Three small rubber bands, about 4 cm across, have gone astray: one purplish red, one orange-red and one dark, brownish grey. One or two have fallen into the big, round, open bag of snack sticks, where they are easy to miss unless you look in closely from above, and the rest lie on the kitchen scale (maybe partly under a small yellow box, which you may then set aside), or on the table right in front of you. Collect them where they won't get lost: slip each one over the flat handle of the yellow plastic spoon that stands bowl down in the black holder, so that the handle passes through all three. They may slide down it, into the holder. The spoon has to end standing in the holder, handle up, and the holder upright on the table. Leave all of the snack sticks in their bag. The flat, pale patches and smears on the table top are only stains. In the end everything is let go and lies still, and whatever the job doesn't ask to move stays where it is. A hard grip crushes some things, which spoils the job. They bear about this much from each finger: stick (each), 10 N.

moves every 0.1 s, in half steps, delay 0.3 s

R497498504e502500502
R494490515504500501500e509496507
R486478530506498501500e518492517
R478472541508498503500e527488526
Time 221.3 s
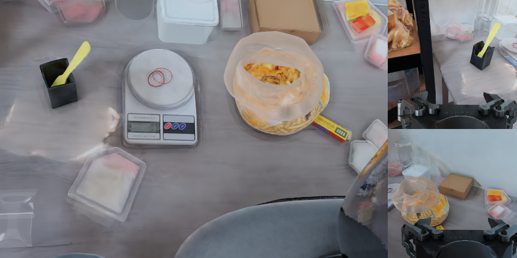C563 R657647338460556572588501548103e668621196 L438688316523556579596499473104e478663192

R472464555512498504500e533486535
R463458563511498506500e538482544
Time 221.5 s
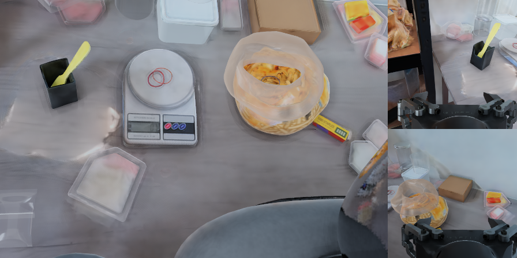C563 R656645341460555573588500548103e669620198 L438688316523556579596499473104e478663192

R452452570511498508500e545478553
R445448575511498508500e548474561
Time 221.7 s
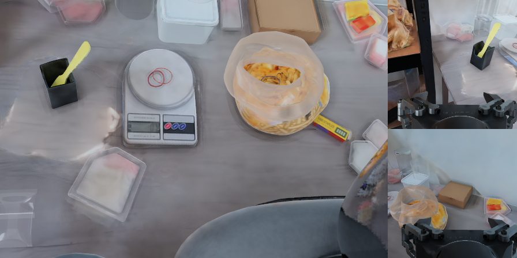C563 R654642346459552575588499548103e672619201 L438688316523556579596499473104e478663192

R438448578511498510500e549472570
R430450579508500513500e548470577
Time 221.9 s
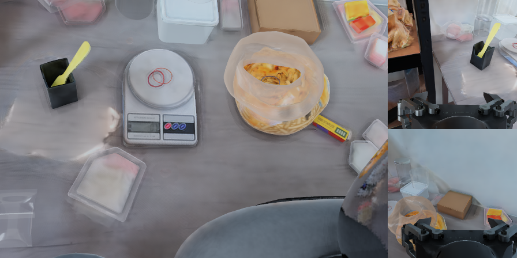C563 R651638351458548577588499548103e675618204 L438688316523556579596499473104e478663192

R425456576504502515500e545468585
R419464573500502514500e539466592
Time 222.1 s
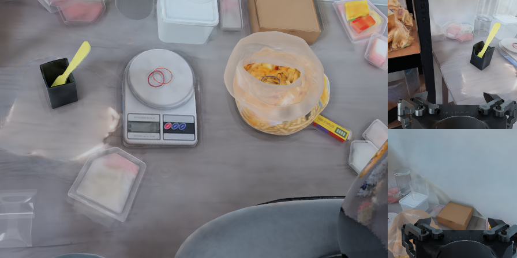C563 R645631361456542579588500548103e681614212 L438688316523556579596499473104e478663192

R414476569496504516500e535464598
R411490560492506515500e528462601
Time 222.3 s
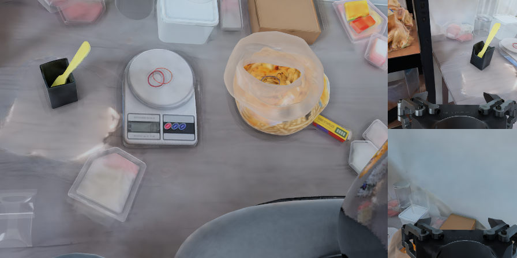C563 R638625370455537581588504547103e686611221 L438688316523556579596499473104e478663192

R408506552486506514500e521462606
R407520541480506511500e515462609
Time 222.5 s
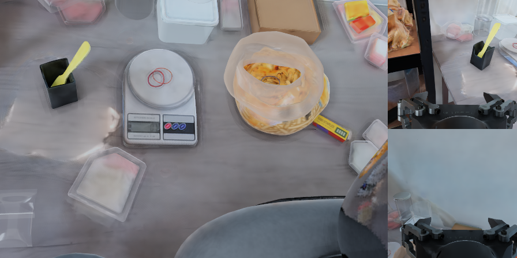C563 R632622376454535582588508546103e689609228 L438688316523556579596499473104e478663192

R409536530477506507500e507462610
R409550515473506504500e497464609
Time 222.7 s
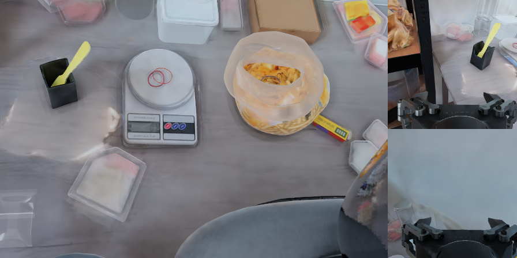C563 R621620384454535582589517542103e693604242 L438688316523556579596499473104e478663192

R413564500468506499500e491468610
R417574484466506495500e483468607
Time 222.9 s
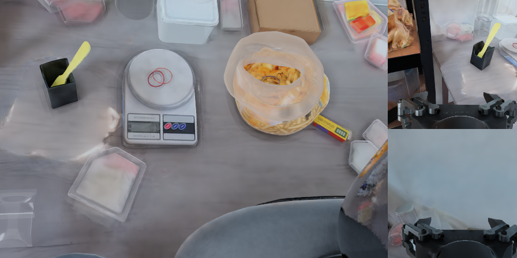C563 R611623389455539580589524538103e694600253 L438688316523556579596499473104e478663192

R425576471467506491500e476468602
R435580459465504487500e470470597
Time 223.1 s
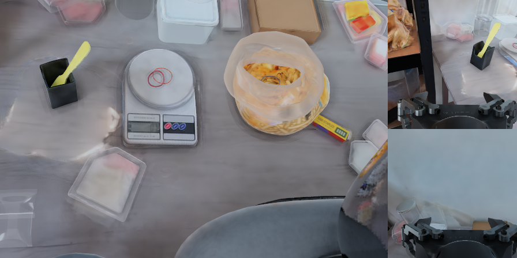C563 R605627390457545578590528534103e694597262 L438688316523556579596499473104e478663192

R445580448466504483500e467474590
R458578440468502481500e464478582
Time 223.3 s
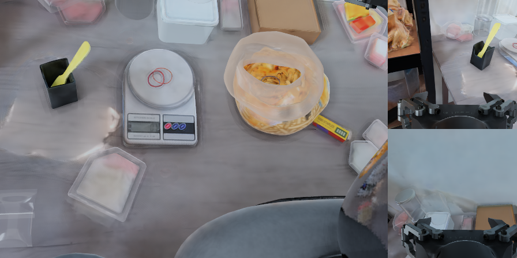C563 R595638388461558571592531525103e692593275 L438688316523556579596499473104e478663192

R465572432469500479500e464480572
R477564434471500478500e462482565
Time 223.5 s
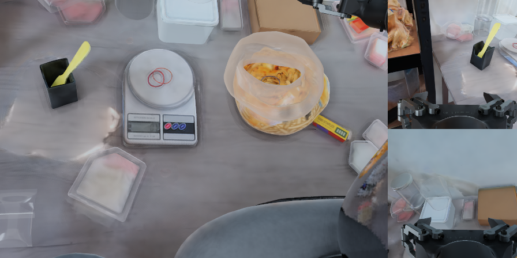C563 R589646383465569564594529519103e688590285 L438688316523556579596499473104e478663192

R484550439476498481500e466486556
R491540446480500483500e472490542
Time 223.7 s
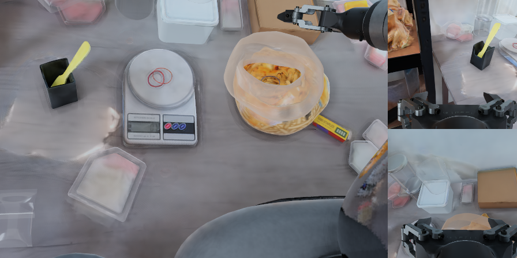C563 R585654376471578555596524515103e685587293 L438688316523556579596499473104e478663192

R497534453484500484500e475492535
R497522465490498488500e480494525
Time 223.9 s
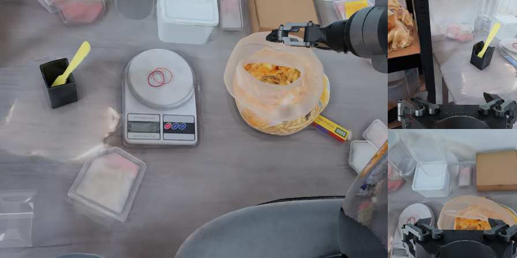C563 R583660369478586547597518513103e681586300 L438688316523556579596499473104e478663192

R499512480495498495500e490496511
R501506490e497498504
